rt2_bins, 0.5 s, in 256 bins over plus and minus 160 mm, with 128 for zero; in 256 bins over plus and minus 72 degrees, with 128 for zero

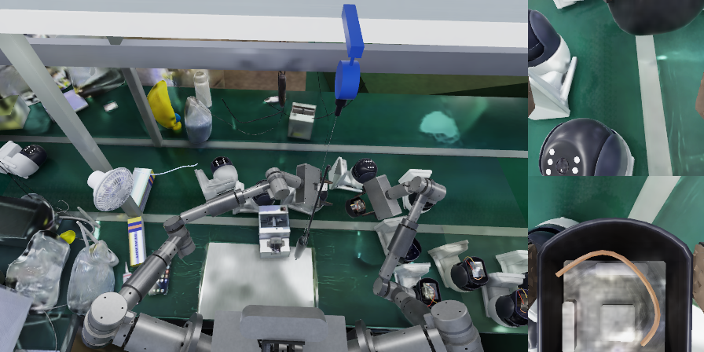R 530 -339 233, 23 33 -92, -86 -37 -35, 73. L 545 -195 288, 17 -74 -65, -96 3 -29, 78. Camera -103 36 1376, 55 2 -83, 4 -100 1

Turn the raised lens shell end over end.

0 147 165 129 142 140 93 50 128 128 128 128 128 128 0
